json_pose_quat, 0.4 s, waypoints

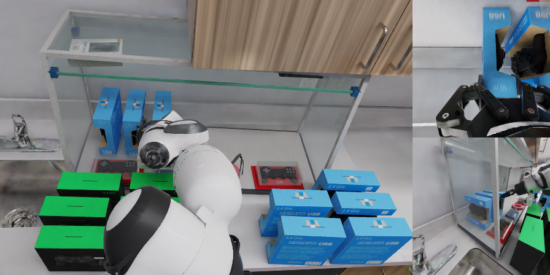R 666 -201 178, 85 -5 -52, 6 100 0, 56. Camera -122 -204 923, 69 -14 -71, -10 -99 10
{"arm": {"position": [0.666, -0.201, 0.178], "rotation": [0.491, 0.025, 0.871, -0.015], "gripper": 0.056}}

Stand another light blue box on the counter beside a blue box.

{"arm": {"position": [0.660, -0.225, 0.221], "rotation": [0.510, 0.039, 0.858, -0.038], "gripper": 0.016}}
